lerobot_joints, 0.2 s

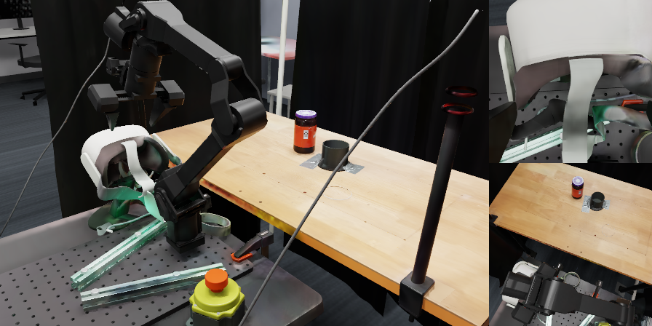R joints 102 46 68 -87 0 13, -28 142 251, -8 41 -91, 100 0 -9, 86. Camera -386 -706 547, 56 72 -40, 79 -61 0
{"j1.pos": 101.7, "j2.pos": 46.4, "j3.pos": 67.7, "j4.pos": -86.6, "j5.pos": 0.3, "j6.pos": 12.9, "grip.pos": 100}

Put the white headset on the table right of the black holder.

{"j1.pos": 101.5, "j2.pos": 47.2, "j3.pos": 67.0, "j4.pos": -86.3, "j5.pos": 0.2, "j6.pos": 12.9, "grip.pos": 73}
